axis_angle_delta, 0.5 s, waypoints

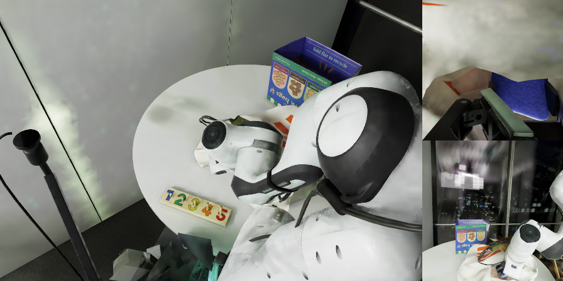R 383 99 50, 46 -29 -84, -30 -94 17, 57. Camera -213 -4 868, 60 28 -75, 44 -90 2

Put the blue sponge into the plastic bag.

position: 0.1 0.0 0.0; rotation: -0.74 -0.36 -0.57 0.1; gripper: 7.6
